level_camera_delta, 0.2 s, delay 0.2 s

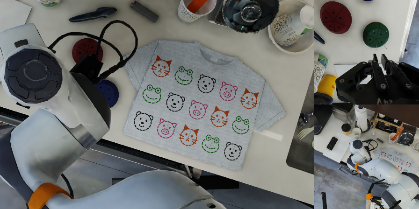R -161 742 68, -20 98 8, -41 0 -91, 17. Camera 1010, 15 99 1, 99 -15 0

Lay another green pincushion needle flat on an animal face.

R498529500500499499501
